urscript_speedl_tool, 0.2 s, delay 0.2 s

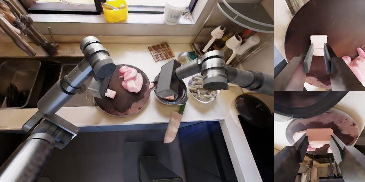R 107 533 261, -44 89 12, -26 0 -96, 31. L -130 552 247, -5 100 2, 26 0 96, 17. Camera 654, 5 92 40, 100 -5 0

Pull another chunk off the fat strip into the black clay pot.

speedl(in_tool([0.154, -0.065, -0.078, 0.03, 0.04, -0.02]), a=5) # right
rq_move(160) # right
speedl(in_tool([0.000, 0.000, 0.000, 0.00, 0.00, 0.00]), a=5) # left
rq_move(204) # left
